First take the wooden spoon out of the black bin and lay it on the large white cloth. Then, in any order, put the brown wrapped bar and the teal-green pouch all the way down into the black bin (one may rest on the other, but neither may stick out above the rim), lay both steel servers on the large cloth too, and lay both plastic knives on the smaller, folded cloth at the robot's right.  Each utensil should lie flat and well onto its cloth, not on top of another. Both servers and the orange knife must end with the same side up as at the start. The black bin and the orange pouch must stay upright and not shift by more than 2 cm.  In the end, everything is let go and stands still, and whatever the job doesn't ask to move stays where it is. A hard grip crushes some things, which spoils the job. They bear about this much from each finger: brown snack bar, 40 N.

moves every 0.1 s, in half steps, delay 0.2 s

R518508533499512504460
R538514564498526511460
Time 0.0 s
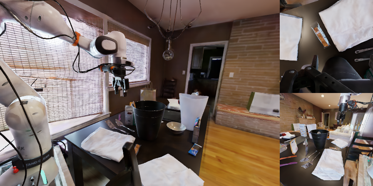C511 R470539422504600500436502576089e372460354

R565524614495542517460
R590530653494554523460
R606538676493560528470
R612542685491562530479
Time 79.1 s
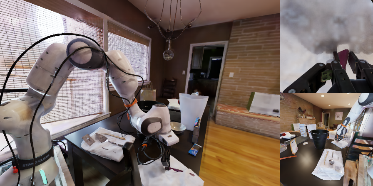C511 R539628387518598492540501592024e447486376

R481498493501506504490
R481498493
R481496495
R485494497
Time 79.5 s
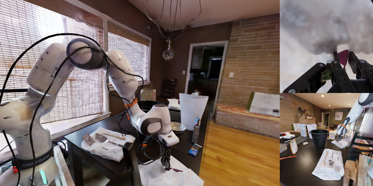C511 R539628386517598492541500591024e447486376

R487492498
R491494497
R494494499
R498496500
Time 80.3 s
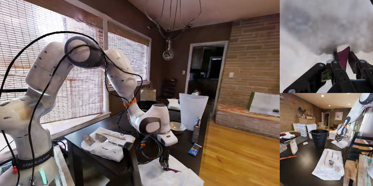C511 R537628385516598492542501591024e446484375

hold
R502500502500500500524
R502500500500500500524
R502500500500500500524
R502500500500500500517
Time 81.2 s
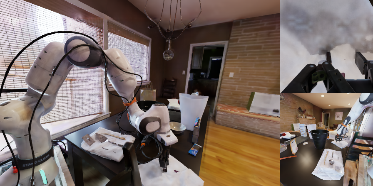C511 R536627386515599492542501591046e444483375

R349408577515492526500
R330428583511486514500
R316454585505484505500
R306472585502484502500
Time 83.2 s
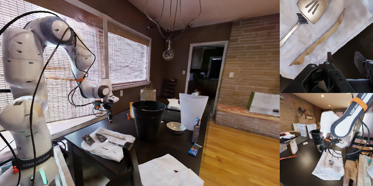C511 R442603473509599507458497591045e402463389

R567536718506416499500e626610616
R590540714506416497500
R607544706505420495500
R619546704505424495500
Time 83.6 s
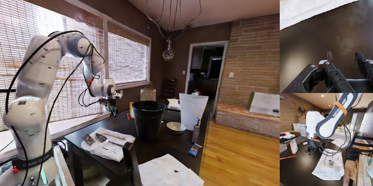C511 R445604502507599514425496566045e416472402

R621562700509424494500
R619574700513424494500
R605590683525428494500
R596600664533434494500
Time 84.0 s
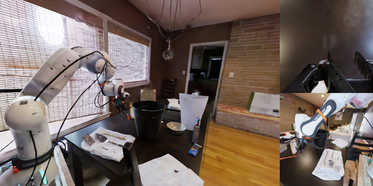C511 R459607527504598518405498533045e429489414

R577592625532450494500
R566574596530466495500
R550546566522480496500
R537522546516490497500
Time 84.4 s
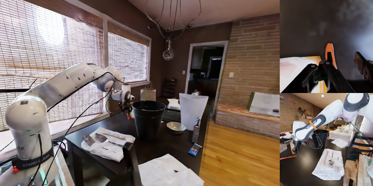C511 R469619546499596528400498502045e438510423

R528506532512494498500
R525500524510496498500
R522502519508498497500
R521506515508498497500
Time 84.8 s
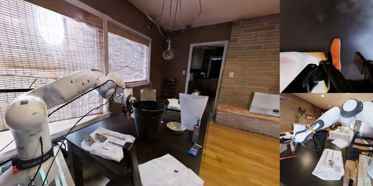C511 R471622551497594533400499496045e440519425

R518508509506498499500
R514508508
R507506505
R503502504
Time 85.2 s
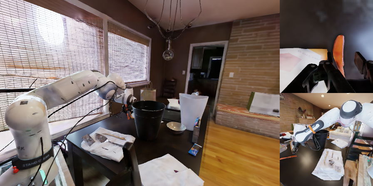C511 R474623553498594535400500495045e441521425

R496498503
R494494501
R496494501
R500496498
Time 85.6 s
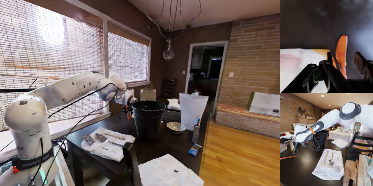C511 R474624553497593536400499495045e441522425

R501498496
R501498496
R501498496
R501498496
R501498496
R501498496
R501498496
R501498496
R499500496
R499500496
R497500496
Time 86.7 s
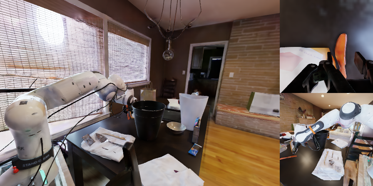C511 R474623554497593537400499495045e441522425

R495500497
R495500497
R495502497
R497502496
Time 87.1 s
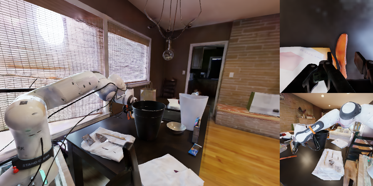C511 R474623553498593536400500495045e441522425

R497502496
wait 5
R496518501500500500500
R490536502500498500500
R491548506
R494554511
R497550517
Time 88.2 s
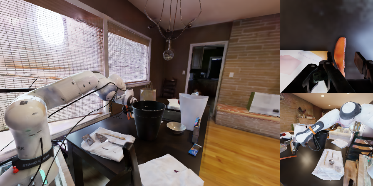C511 R473625552498594535400500494045e441522426

R502544522506498501500
R507536527508500499500
R509530529508500499500
R509526529508498499500
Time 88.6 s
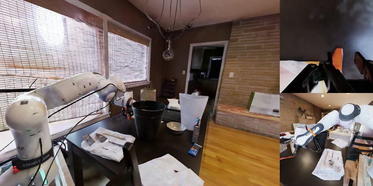C511 R472631550497595532400499493045e441524426

R509524529508498499500
R509520527510498498500
R509518527508498497500
R508516525508498497500
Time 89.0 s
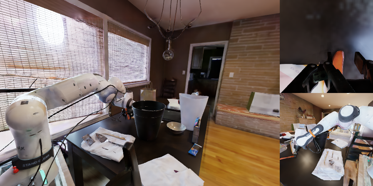C511 R472633551497595532400498494045e441526427

R509516527508498497500
R509514527508498497460
R508514525508498499460
R510514525508498499460
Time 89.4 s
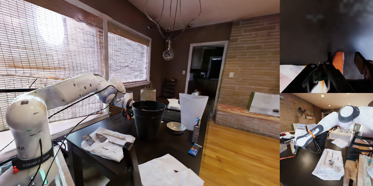C511 R472633551497595532400499494044e440526427

R510514525508498499467
R508514523508498499477
R503514516506498499484
R502520510504498499493
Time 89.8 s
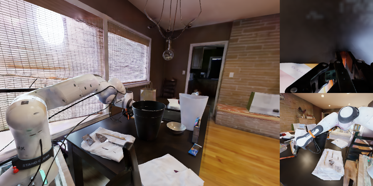C511 R473632553497594534400500494007e440527427

R501520506
R501518506
R501518506
R501518506
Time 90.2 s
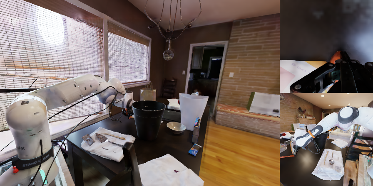C511 R473633553498594535400500494000e440528428

R501518506
R501518506
R501518506
R501518506
R501518506
R501518506
R501518506
R501518506
R501518506
R501518506
R501518506
R504492497504502499500
R508464486506508497500
R511460484511530494500
R514460477516552489500
R511468472518566487500
R505474469518572487500
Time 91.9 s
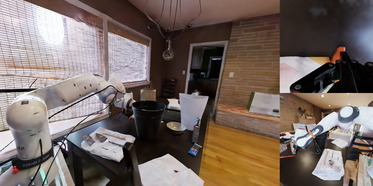C511 R474630555502592539400501501000e439526428

R501476471518576489500
R501476473520578488500
R506476479520578488500
R507482483522578488500
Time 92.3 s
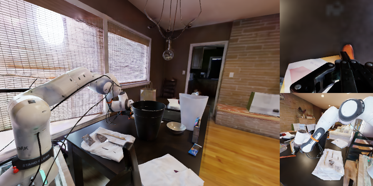C511 R477629553523587544407507536000e430518433

R510490488525578490500
R513500492525578490500
R513512496525572492500
R517526495521568492500
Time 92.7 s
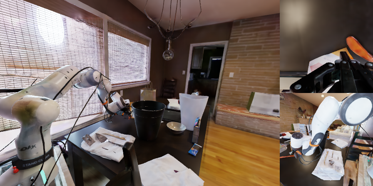C511 R478625553547579540428508569000e410515442

R518530497515552493500
R520528499511540496500
R520526497508524497500
R521522494504516499500e495532507
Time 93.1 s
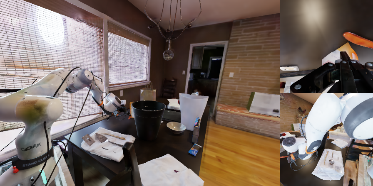C511 R478625553561573531452502588000e396520446

R521520490500510500500
R514520489498508502500
R510522488496506503500
R508522486496506503500
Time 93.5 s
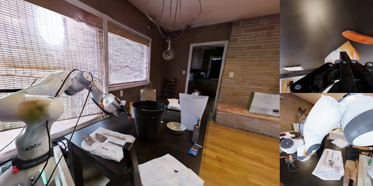C511 R479625554564571530458499591000e394523447

R506520489
R505514493
R504508497
hold
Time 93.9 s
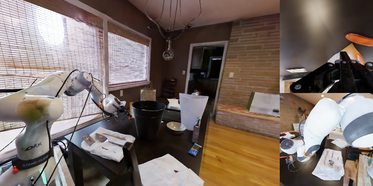C511 R480628553564572527461500592000e394524448

hold
hold
hold
hold
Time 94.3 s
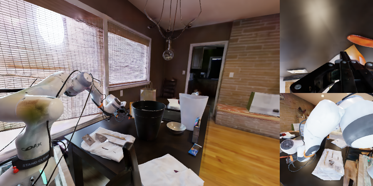C511 R481628553564572527461500592000e394525448

R496500499
hold
hold
hold
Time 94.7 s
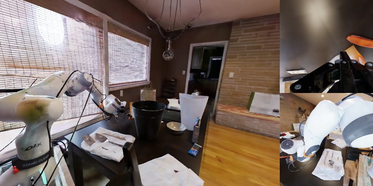C511 R480628553564572527461500592000e394525448

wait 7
R502506502
R503516506
R504524510
R502530514
R505530515
R507532515
R506528513
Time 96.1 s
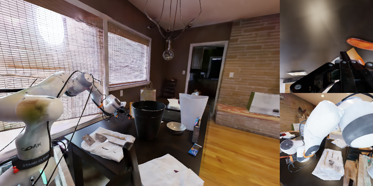C511 R480630553563573526461501592000e395526448

R506524513
R502520512
R495516509
R485514507
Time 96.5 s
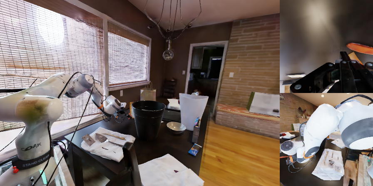C511 R480632553563573526461501592000e395527448

R476512504
R462512503
R453512498
R445510498
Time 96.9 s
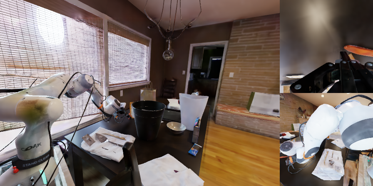C511 R478632554563573526460501592000e394528448

R440508496
R438508497
R437508497
R443508498
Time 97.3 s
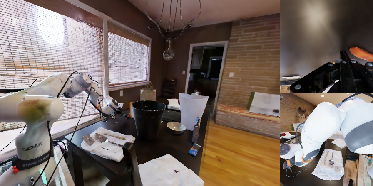C511 R471633555563573528459501591000e390527448

R449508499
R463508498
R473508497
R486482498500498502540
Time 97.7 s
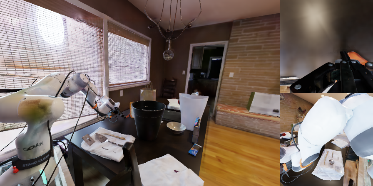C511 R463633557563572528459501591000e385527448

R492456501499494504540
R495450505489476516540
R495454509481460528539
R500462510476448537530
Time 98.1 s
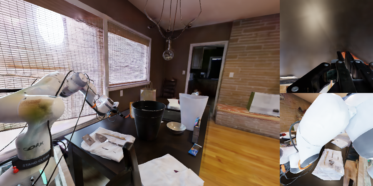C511 R460631558562573528457502590016e386525448

R506466513474444539521
R508472513478448534512
R503482516479452530500
R498498514486464523500
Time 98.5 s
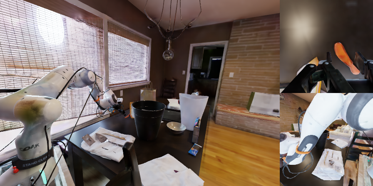C511 R459625560541586531436504577049e401515444

R494512513489474516500
R495520509494486509500
R499526506497496505500
R503530506
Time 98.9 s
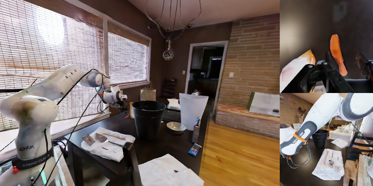C511 R459619562525592530422500562050e413513440

R507532503
R511532502
R513530502
R513526502
